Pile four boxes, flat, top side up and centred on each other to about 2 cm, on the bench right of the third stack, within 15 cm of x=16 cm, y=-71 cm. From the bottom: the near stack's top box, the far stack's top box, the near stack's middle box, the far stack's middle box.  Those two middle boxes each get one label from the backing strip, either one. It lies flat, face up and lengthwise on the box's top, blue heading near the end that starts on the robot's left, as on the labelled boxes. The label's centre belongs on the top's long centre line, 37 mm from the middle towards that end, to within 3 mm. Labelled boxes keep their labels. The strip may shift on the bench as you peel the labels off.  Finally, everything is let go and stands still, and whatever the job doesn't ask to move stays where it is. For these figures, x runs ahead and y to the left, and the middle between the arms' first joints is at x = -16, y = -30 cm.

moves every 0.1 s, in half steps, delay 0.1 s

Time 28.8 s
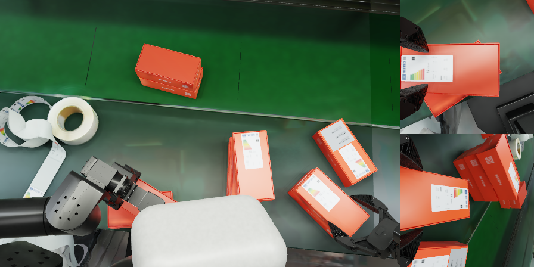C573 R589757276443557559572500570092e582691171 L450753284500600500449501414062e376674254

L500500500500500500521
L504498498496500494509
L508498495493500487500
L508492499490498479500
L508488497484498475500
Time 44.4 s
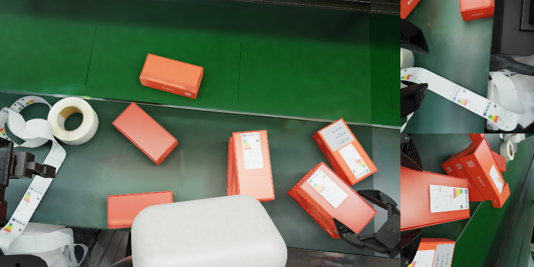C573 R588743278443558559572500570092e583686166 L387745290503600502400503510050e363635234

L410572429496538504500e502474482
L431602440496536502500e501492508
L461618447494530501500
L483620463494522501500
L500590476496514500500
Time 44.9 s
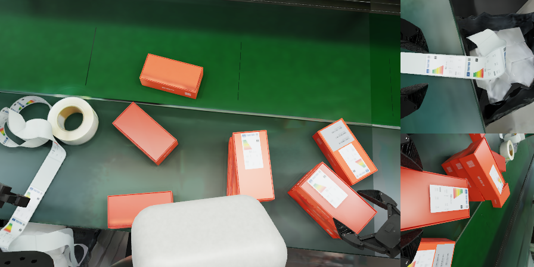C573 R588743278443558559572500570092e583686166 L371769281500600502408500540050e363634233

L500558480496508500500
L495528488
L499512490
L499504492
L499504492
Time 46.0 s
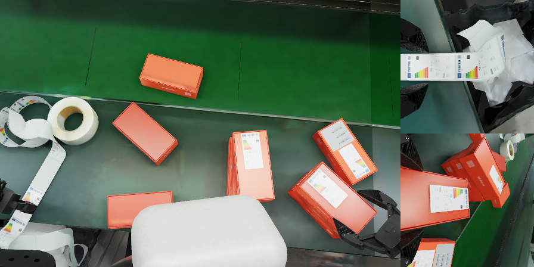C573 R588743278443558559572500570092e583686166 L371776279500600501410500543050e364640237

hold
L502504500
L506510499500498500500
L506514499
L502514500
L500514500
L498514500
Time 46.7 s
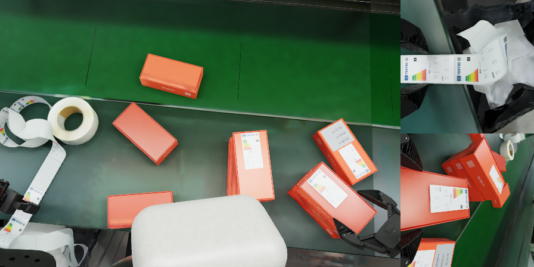C573 R588743278443558559572500570092e583686166 L372779278501600500409500542050e364641238

L498512500
L498506500
L498500500
L498496500
L498496500
L498496500500500502489
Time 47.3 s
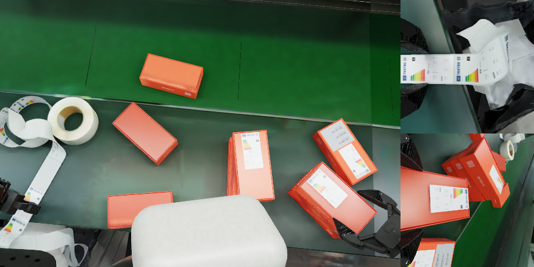C573 R588743278443558559572500570092e583686166 L372780279501600500409500542050e364642239

L498496500500500500489
L500498500500500500490
L500498500500500500493
L500498500500500500493
L500500500500500500493
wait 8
L500498500
L500494500
L500480500
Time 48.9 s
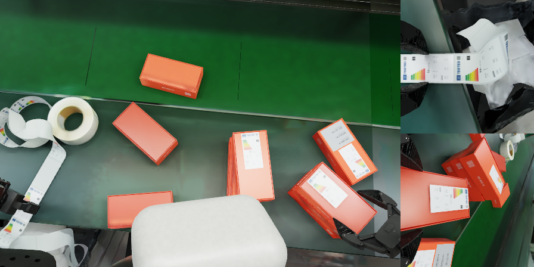C573 R588743278443558559572500570092e583686166 L372779278500600500410500543046e364640237

L498468502500496500490
L499432506502490500490
L499404506502486500490
L508382519502480502490
L523372530502476502490
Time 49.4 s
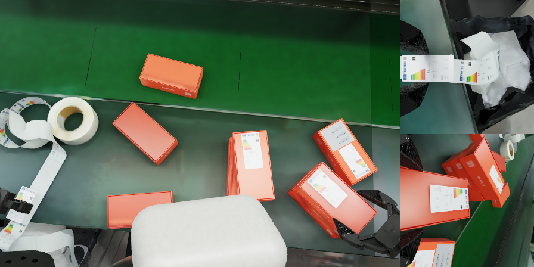C573 R588743278443558559572500570092e583686166 L373764277501600498406501534046e363634233

L551390558506470501490
L571412574506462501490e502496520
L594450584504462500490e500520552
L596478586502462502490
L607496583500462498490
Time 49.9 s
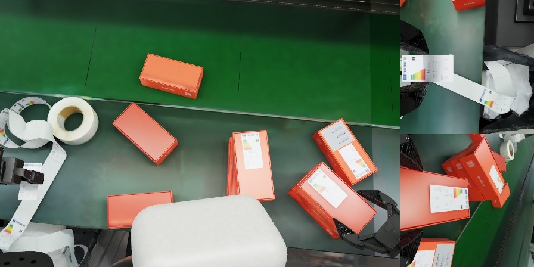C573 R588743278443558559572500570092e583686166 L393742294500600500400500497046e364634236

L607500583500462498490
L609504581500464498490
L611502579500464498490
L613500581502462498490
L615498582502462498490
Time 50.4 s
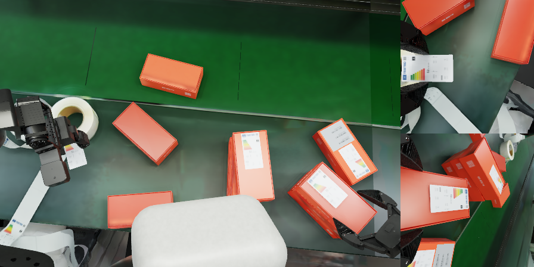C573 R588743278443558559572500570092e583686166 L419742315499600500408499460046e370651254

L617500580500464498490
L617502580502464498490e571588578
L604524571502466498490e576584566
L591550558500466496490
L557574533498474498490
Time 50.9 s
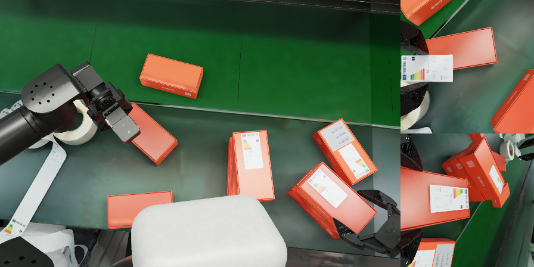C573 R588743278443558559572500570092e583686166 L443745333500600501425500434046e383668270

L533586515498482498490
L510572501498488500490
L504550496498494500490
L502524498
L500508498
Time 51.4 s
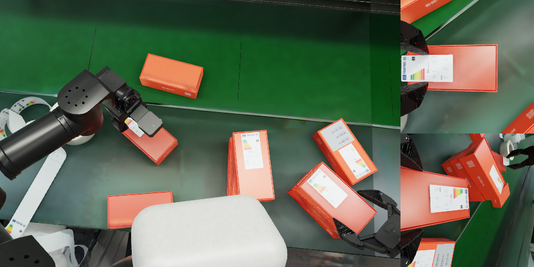C573 R588743278443558559572500570092e583686166 L449761336500600500433500425046e392677274

hold
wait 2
L500506502
L503508506500502500490
L502506504
L502506504
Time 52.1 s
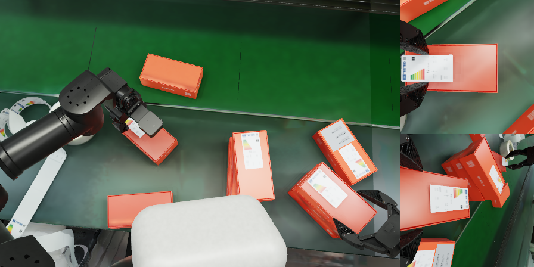C573 R588743278443558559572500570092e583686166 L449762337500600500433500426046e392678274

L502508504
L502508502
L502506500
L502506500
L502506500
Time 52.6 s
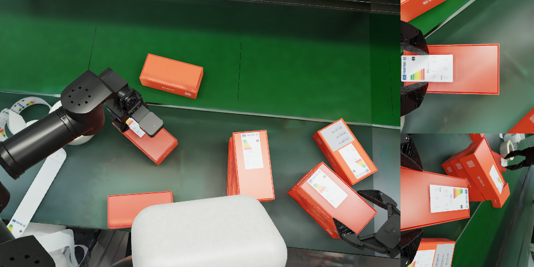C573 R588743278443558559572500570092e583686166 L450764337500600500433500426046e393678274

L500508498
L500508498
L500508498
L502506500
L500508498
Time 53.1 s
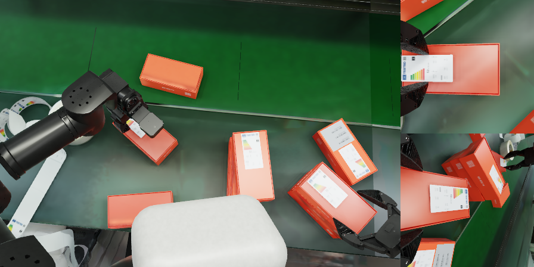C573 R588743278443558559572500570092e583686166 L450765337501600500433501426046e393679274

L500508498
L500508498
L500508500
L500508500
L500508500
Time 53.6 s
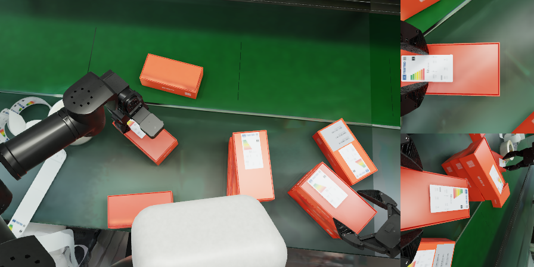C573 R588743278443558559572500570092e583686166 L450767337501600500433500426046e394679274

L500506500
L500506500
L500508500
L500500500
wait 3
L500500500500500500540
L500500500500500500540
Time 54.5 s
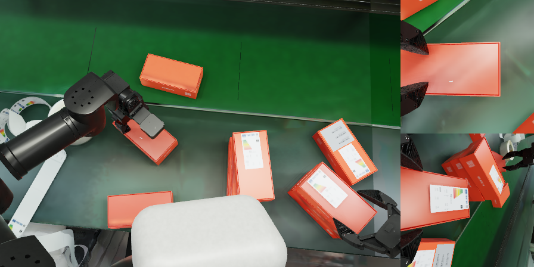C573 R588743278443558559572500570092e583686166 L450767337500600500433500426052e394680274

L500500500500500500539
L500500500500500500521
L502498498496500494509
L505494494489498489500
L506488496482496481500
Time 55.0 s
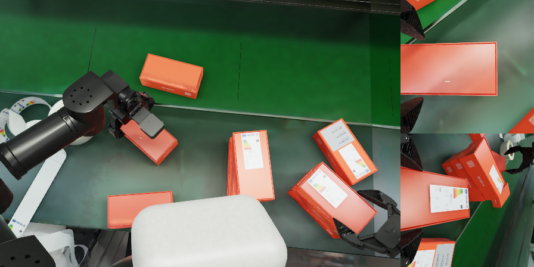C573 R588743278443558559572500570092e583686166 L451767336505600496433500426092e394679275

L506484496480496478500
L502486502484496481500
L502488500489498487500
L504492502493498493500
L502496504
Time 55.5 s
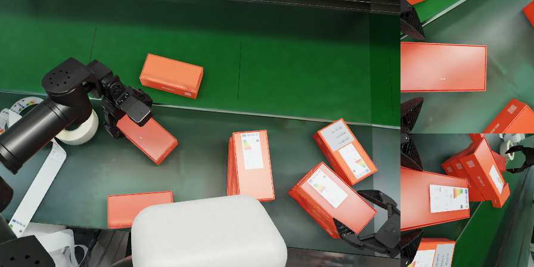C573 R588743278443558559572500570092e583686166 L452765334519597483435500424092e394679275

L502496502
L504496502
L502496502
L502496502
hold
hold
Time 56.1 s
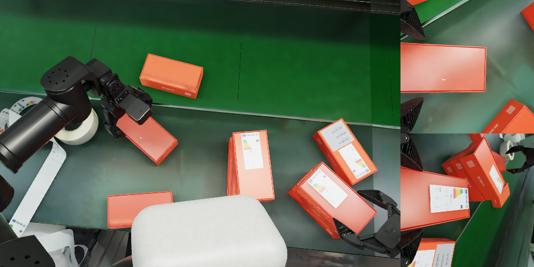C573 R588743278443558559572500570092e583686166 L452764334520597483435500424092e395679276

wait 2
L502512500
L504524498
L504528496
L503528492
L503524494
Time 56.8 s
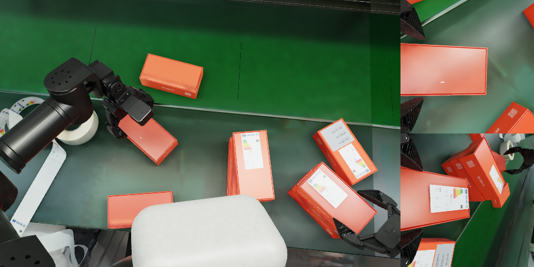C573 R588743278443558559572500570092e583686166 L453768335520597483435500424092e396680276

L501520494
R498484500 L501520494
R498468500 L503522492
R488428503 L501516492500502500477
R478398506502496500500 L500510496500502500477
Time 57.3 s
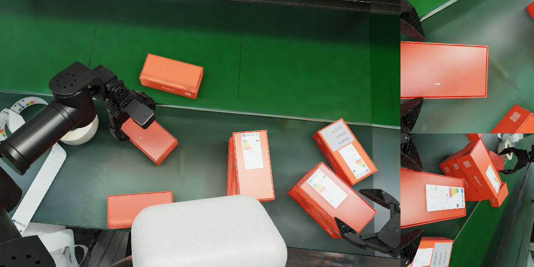C573 R587736278443558559573501569092e584685166 L454772333520596483434500425088e397681276

R445390517502488498500 L498506498500500502481
R420398527502486498500 L498506498500500502483
R389424538502482500500e524514528 L498490498500500500483
R375454545502480500500e532526547 L498474498500500500483
R362474550504478500500 L498434500
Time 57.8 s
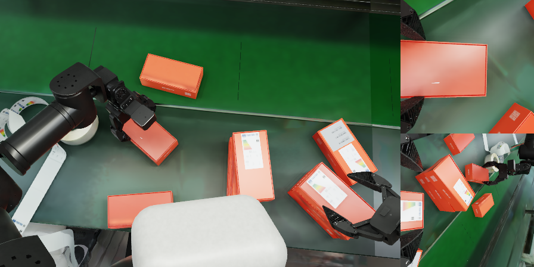C573 R566715286438558552565501576092e591684171 L454770332520596482434499425086e396680276

R360488548502478500500 L499398506
R357492546502476502500 L501370510
R355492546502476502500 L501360508
R357494544502476502500 L520362496504492500490
R355490544502474502500 L537368487504484500490
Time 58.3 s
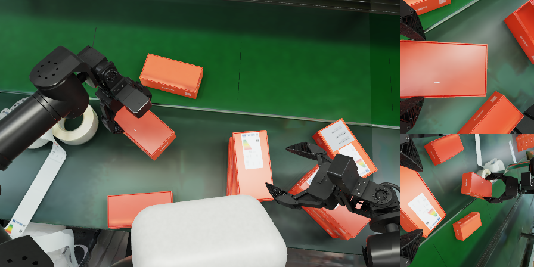C573 R532714299430558541551500586092e600692196 L455741332519596482437498422086e391673276

R357492546502476502500 L571396460504476498490
R360490548502476500500e461540656 L592420446504466500490
R369492541502478500500e446534639 L601456433502466500490
R375490539502480502500 L603480435502468498490
R412494526500486502500 L574494450500480498490e535494535
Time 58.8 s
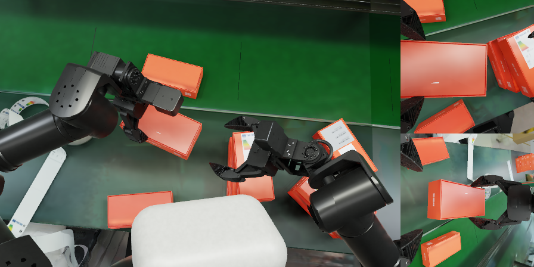C573 R499714310424558528535500594092e595700229 L476724319523597490465499406086e393672279

R443494517500490502500 L549496468502490498490e523480530
R475498508 L516496495504494502490
R490498501 L508498495
R496498498
R496498498
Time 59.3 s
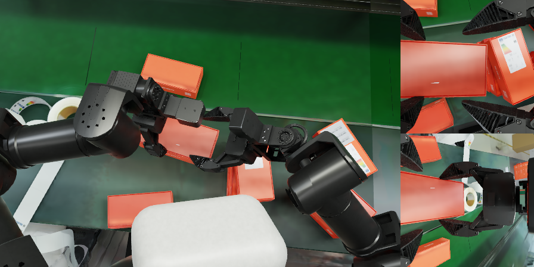C573 R493713313422557525531500595092e590701238 L482724315524597491469499405086e398671284

hold
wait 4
R490510501
R480520504502502500500
R482528504
R488534499 Le495482506
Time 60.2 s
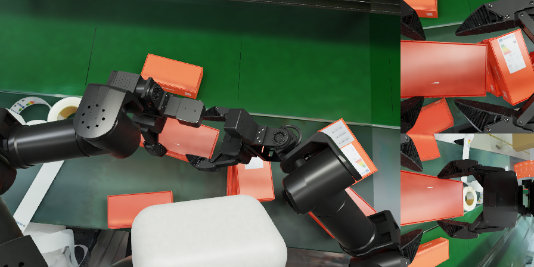C573 R489716314422557526531499595092e588701238 L482724315524597492469500405086e398671284

R494530499 Le493478507
R496524498 L494498504
R498520500
R498522500
R500516498498500498477
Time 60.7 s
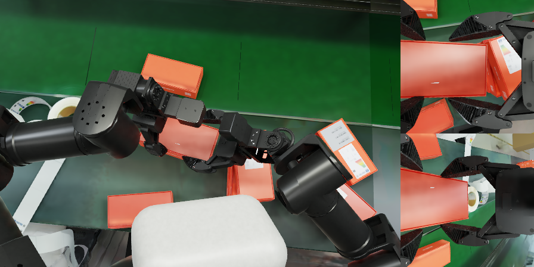C573 R488722314422557526531499595092e588702236 L482723315525597492469500405086e397669285

R502508498498500498477
R500502500500500500482 Le494484504
R500500500500500500484 Le496486504
R500500500500500500484 L498498502500500500514
R500500498500500500484 L500500500500500500506
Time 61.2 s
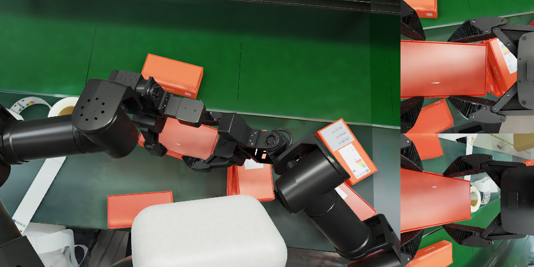C573 R488723314422557526532500595086e588702236 L482723315525597492469500405086e397667285

L500500500500500500505
hold
R498496500 L496488498
L492472501
R516498495500502500490 L484440505
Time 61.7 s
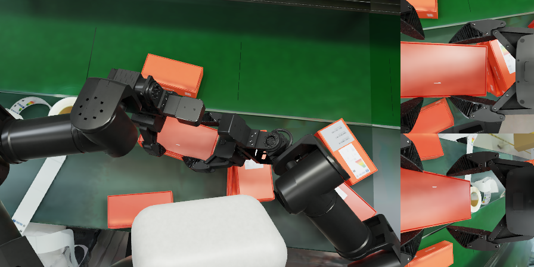C573 R488723314423558526532500595086e589702235 L481722316524597492469500405091e396665285

R531498489500504500490 L479418508
R570500476500510500490 L485428511e485444507
R601498463500514500490 L491450507e486452505
R627504455500518500490 L492476505
R634502452500520500490e540466352 L496494500
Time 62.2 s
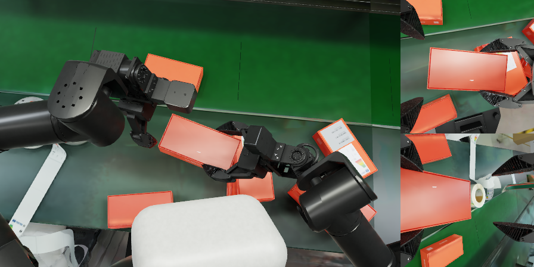C573 R507722307424556533539499592086e597698217 L478706317525597493469501405091e394656287

R640508448498522498490e521458348
R640506448498522498490
R644508446496520498490 Le496482500
R644506448498520498490 Le494478503
R646508449498522498490 L498498504
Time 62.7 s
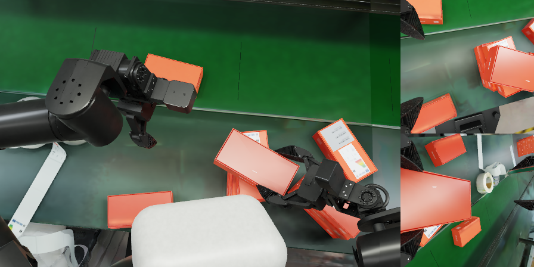C573 R538721295430556544552499585086e600688185 L478707317525597492469500405091e393654287

R646510447496524498490
R644508450496524498490e440482429
R642506450498522500490e445492448
R633506457500520500490
R625510457498520500490
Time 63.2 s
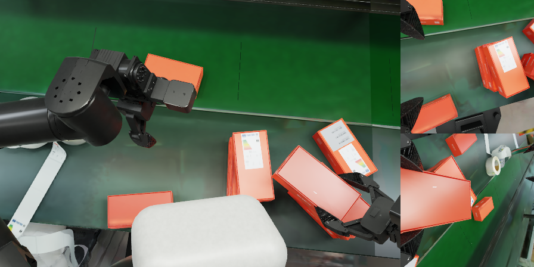C573 R576722281439557555567499574086e588681165 L478707317524597492469500405091e393653287

R586512469498514500490
R553516481500510500490 Le496486500
R519510492 Le496488500
R510506497 L496498502
hold
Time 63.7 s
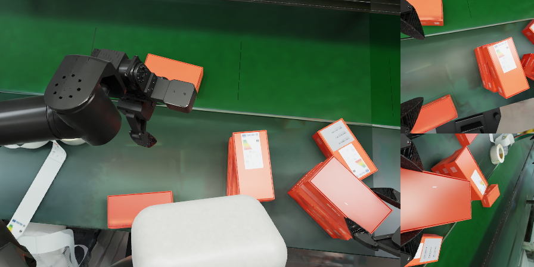C573 R588724277443557559572499569086e585681162 L478706317524597492469500405091e393651287

hold
hold
hold
hold
hold
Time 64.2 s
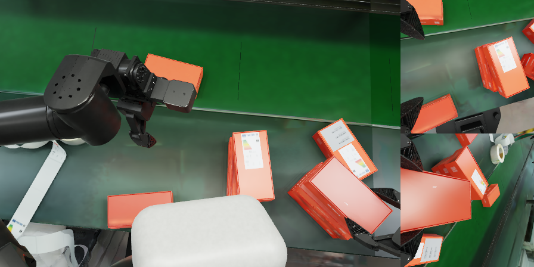C573 R589725276443557559572500569086e585681162 L478707317525597492469500405091e393651287

hold
R498508502
R498516502
R498520502
R498520502498498500490
R498512502498498500514
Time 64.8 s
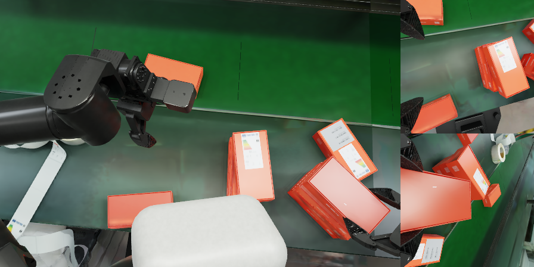C573 R588727277443557559572500569086e585681163 L478707317525597492469500405091e393651287

R498504502500500500507
R498502500500500500506
hold
R505492494
R511480487
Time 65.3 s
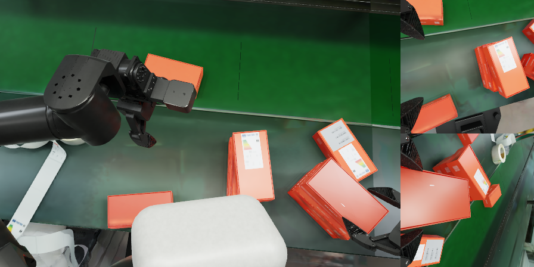C573 R588727277442557559571500570092e585681163 L478707317525597492469500405091e393651287

R524460474
R533444465
R532454471
R522470480
R511488489
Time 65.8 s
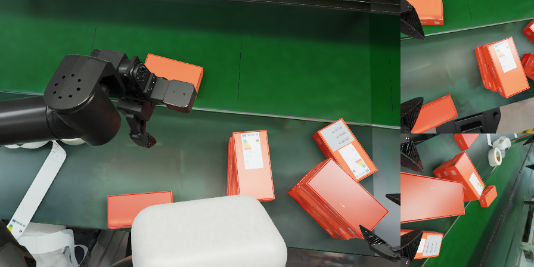C573 R594716272442557559571500570092e585678161 L478707317525597492469500405091e393651287

R503500494
R500504496
R500504496
R500504496
R502504496
R502504498
hold
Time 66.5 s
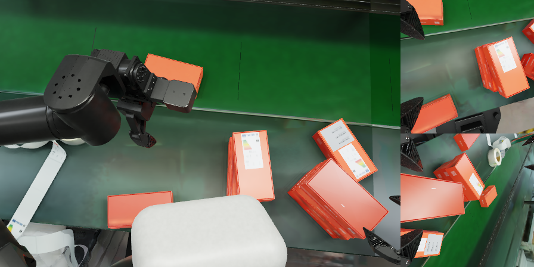C573 R595715271443557559572500570092e585677160 L478707317525597492469500405091e393651287

hold
hold
hold
hold
hold
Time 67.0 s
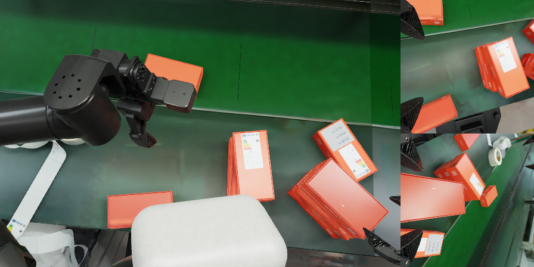C573 R595716271443557559572500570092e585677160 L478707317525597492469500405091e393651287

hold
hold
hold
hold
hold
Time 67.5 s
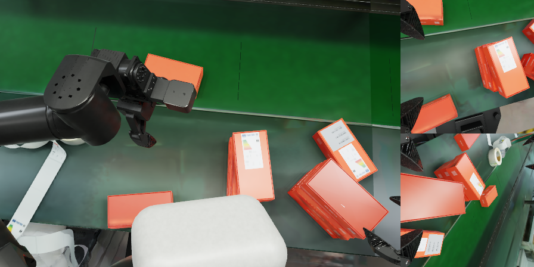C573 R595716271443557559572500570092e585677160 L478707317525597492469500405091e393651287

done
